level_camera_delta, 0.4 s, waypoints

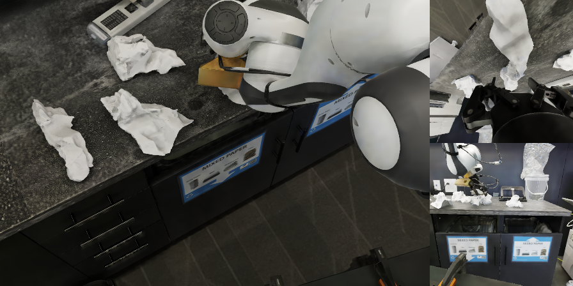R 48 789 667, 9 83 55, -99 0 15, 89. Camera 865, 0 89 46, 100 0 0

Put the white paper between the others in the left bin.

R499552523500500501500
